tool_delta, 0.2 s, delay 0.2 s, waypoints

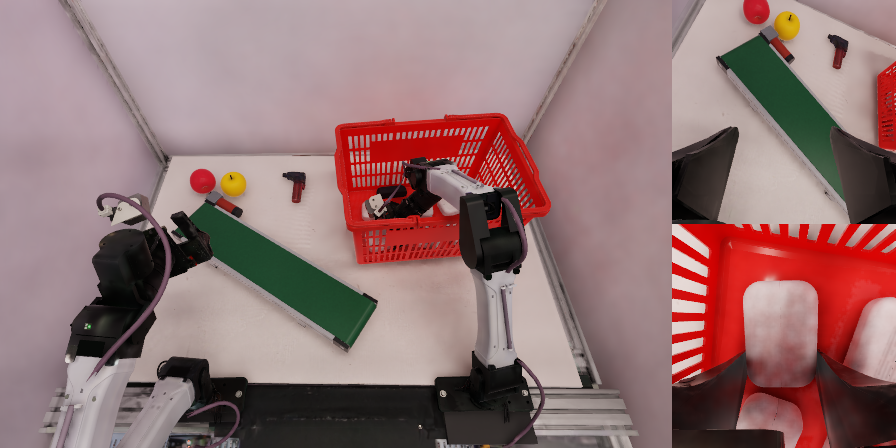R 129 847 535, -62 77 -15, -25 0 97, 60. L -315 599 373, -13 37 92, 94 -26 24, 87. Camera 872, -2 83 56, 100 2 0

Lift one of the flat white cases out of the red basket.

R517504481500501499458 L500500500
